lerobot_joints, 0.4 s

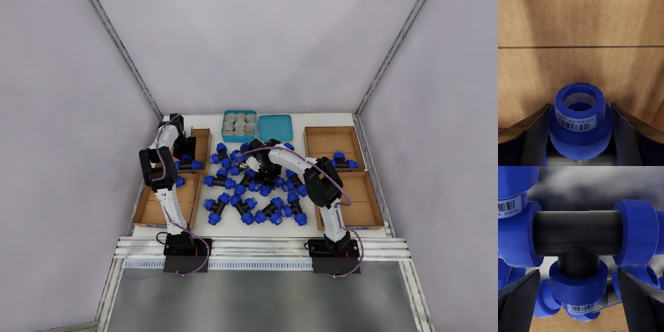R joints 41 121 95 -66 2 -29, 289 -74 54, 1 -2 -100, 94 -33 1, 76. L joints 7 126 102 -57 1 6, 423 358 41, 15 0 -99, 3 -100 1, 55. Camera -159 -4 981, 49 5 -87, 1 -100 -5
{"right_j1.pos": 41.3, "right_j2.pos": 121.0, "right_j3.pos": 95.5, "right_j4.pos": -65.9, "right_j5.pos": 1.9, "right_j6.pos": -28.9, "right_grip.pos": 88, "left_j1.pos": 7.5, "left_j2.pos": 126.2, "left_j3.pos": 101.9, "left_j4.pos": -57.4, "left_j5.pos": 0.8, "left_j6.pos": 5.7, "left_grip.pos": 64}

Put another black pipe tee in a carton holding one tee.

{"right_j1.pos": 40.9, "right_j2.pos": 121.2, "right_j3.pos": 92.0, "right_j4.pos": -63.1, "right_j5.pos": 1.7, "right_j6.pos": -29.2, "right_grip.pos": 41, "left_j1.pos": 7.4, "left_j2.pos": 125.7, "left_j3.pos": 97.1, "left_j4.pos": -51.5, "left_j5.pos": 1.0, "left_j6.pos": 6.1, "left_grip.pos": 16}
